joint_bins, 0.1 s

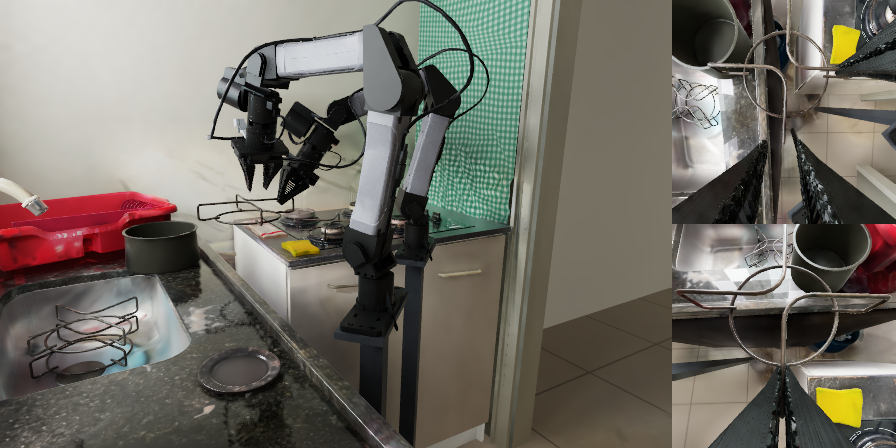R joints 24 75 55 -35 -13 -18, 294 -28 155, 41 43 -80, 72 -70 -1, 5. L joints -13 80 78 -69 11 28, 284 103 209, 26 -25 -93, -69 -73 0, 33. Camera -186 922 348, 33 -91 -23, -94 -34 0

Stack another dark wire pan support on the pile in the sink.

128 128 128 128 128 128 0 128 129 127 130 128 128 91
